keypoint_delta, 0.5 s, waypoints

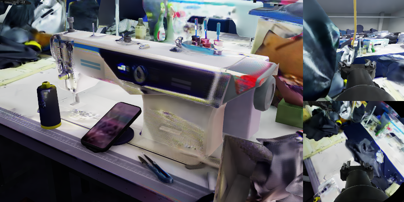R -152 127 1114, -3 90 43, 90 -16 41, 50. L -553 193 1523, 65 28 71, 73 0 -68, 90. Camera 419, 0 40 92, 100 0 0

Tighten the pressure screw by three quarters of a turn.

R485477440515515431458516483
